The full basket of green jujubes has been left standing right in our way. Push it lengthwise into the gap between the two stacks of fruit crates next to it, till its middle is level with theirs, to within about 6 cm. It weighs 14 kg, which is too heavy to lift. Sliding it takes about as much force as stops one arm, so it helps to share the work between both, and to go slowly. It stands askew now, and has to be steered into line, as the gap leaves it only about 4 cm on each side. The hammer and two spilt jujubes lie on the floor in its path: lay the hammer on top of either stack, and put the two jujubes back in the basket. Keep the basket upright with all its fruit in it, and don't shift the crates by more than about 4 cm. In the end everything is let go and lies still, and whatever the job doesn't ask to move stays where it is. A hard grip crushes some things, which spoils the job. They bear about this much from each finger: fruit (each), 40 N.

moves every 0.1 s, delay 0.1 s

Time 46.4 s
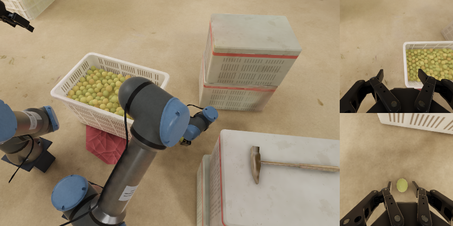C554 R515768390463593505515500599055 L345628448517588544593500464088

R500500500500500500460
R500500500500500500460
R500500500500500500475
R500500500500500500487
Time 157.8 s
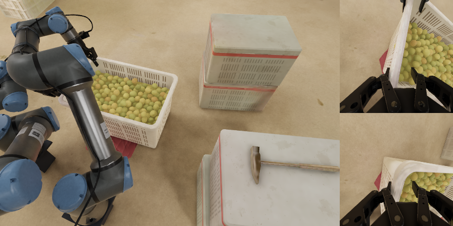C554 R388703471539589478591459495056 L372701419540585534591460495057

R501498501
hold
hold
hold
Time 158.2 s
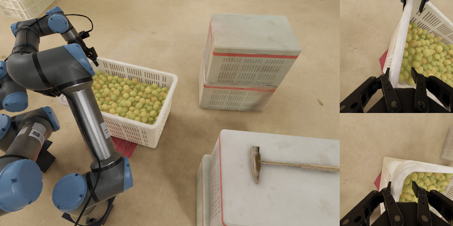C554 R388703471539590478591459495056 L372701419540585535591460495057

hold
hold
hold
hold
hold
hold
hold
hold
R501499500
hold
R502499500
R502499500
R502499500
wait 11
R503499499 L502499501
R504499499 L502499501
R504498499 L502499501
R505498499 L502499500
R505498499 L502498500
R506497499 L502498500
R506496499 L502497500
R506496499 L503497500
R507496499 L503496500
R507496499 L503497500
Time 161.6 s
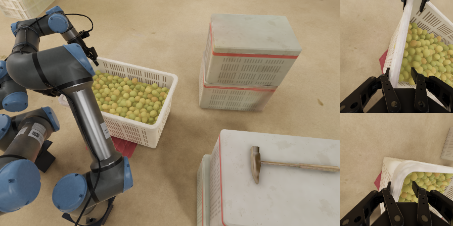C554 R389702471538590478591460495056 L372701419539585534591460495057

R506496499 L503497500
R506496499 L503497500
R506496499 L503497500
R507496499 L503497500
